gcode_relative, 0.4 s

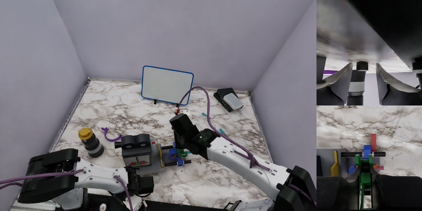R 277 -77 136, 62 16 -77, 25 -97 1, 15. L 107 194 10, 19 30 -93, -84 55 1, 44. Camera -77 5 810, 63 4 -78, 9 -100 3

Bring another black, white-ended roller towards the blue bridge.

T1 G91 G1 X0.0 Y0.0 Z0.0 A0.0 B0.0 C0.0 S0.0
T2 G91 G1 X0.1 Y-0.1 Z0.5 A-0.2 B0.1 C-0.1 S40.4
